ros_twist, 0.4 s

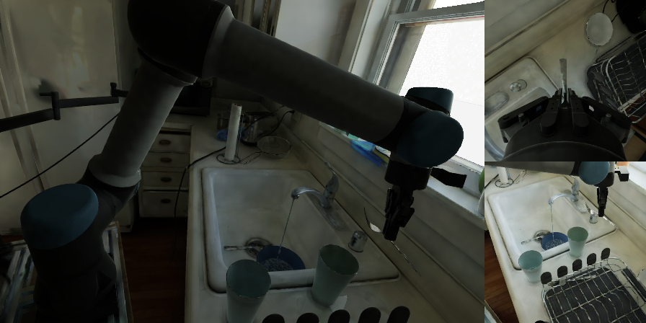R 613 -292 211, -9 -19 -98, -80 -57 18, 13. Camera 82 -461 525, 50 76 -42, 86 -49 14

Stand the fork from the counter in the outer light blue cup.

twist: {linear: {x: -0.173, y: 0.062, z: 0.077}, angular: {x: 0.94, y: 0.67, z: 0.50}}
gripper: {position: 0.000}
